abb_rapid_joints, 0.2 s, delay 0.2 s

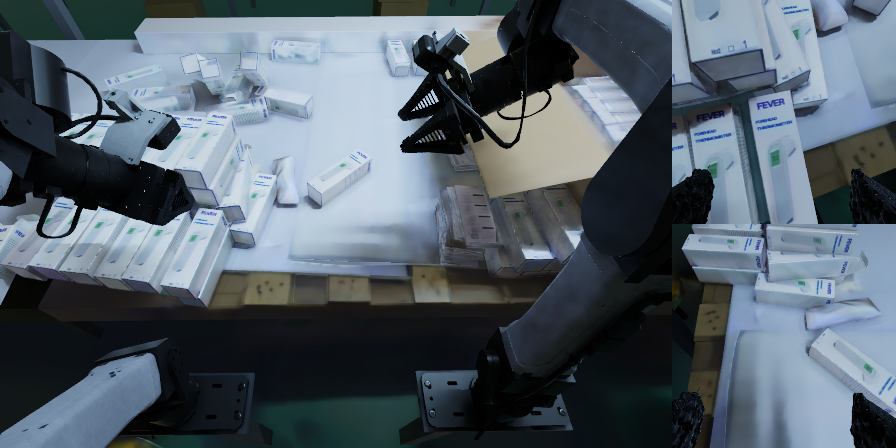R joints -4 97 94 -86 -55 -89, 314 -110 245, 6 82 -58, 100 -8 -1, 73. L joints 14 56 60 -66 18 31, 229 234 199, 50 -19 -85, -37 -93 -1, 68. Camera -80 -2 546, 60 0 -80, -1 -100 0
T_ROB_R: MoveAbsJ [-3.9,97.5,93.5,-85.7,-54.6,-89.2], vmax, fine, tool0;
T_ROB_R: g_MoveTo 72.9;
T_ROB_L: MoveAbsJ [13.5,56.5,60.0,-65.9,17.6,30.6], vmax, fine, tool0;
T_ROB_L: g_MoveTo 68.0;

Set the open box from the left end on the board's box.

T_ROB_R: g_MoveTo 74.0;
T_ROB_L: MoveAbsJ [56.0,61.3,61.2,-74.9,32.4,66.5], vmax, fine, tool0;
T_ROB_L: g_MoveTo 68.1;
